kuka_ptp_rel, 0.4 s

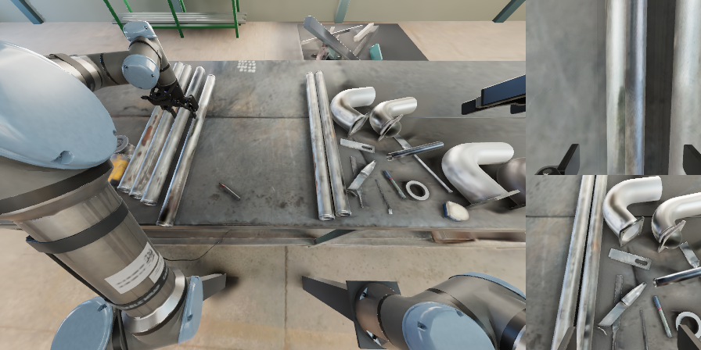R joints -71 -54 -111 -76 81 15, 382 -405 443, 50 1 -87, 2 -100 0, 87. L joints -78 -122 -80 -68 90 -166, 699 360 132, 0 0 -100, 4 100 0, 87. Camera 127 2 653, 47 1 -88, 1 -100 -1

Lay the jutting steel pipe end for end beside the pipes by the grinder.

L: GRIP(87.4)
